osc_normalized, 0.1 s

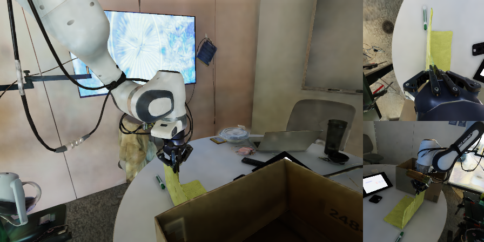R 575 155 219, 3 9 -100, 100 -9 2, 9. Camera 367 -367 585, 40 86 -31, 90 -43 -5

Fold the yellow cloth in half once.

[-0.002, 0.001, 0.001, 0.000, 0.000, 0.000, 0.99]
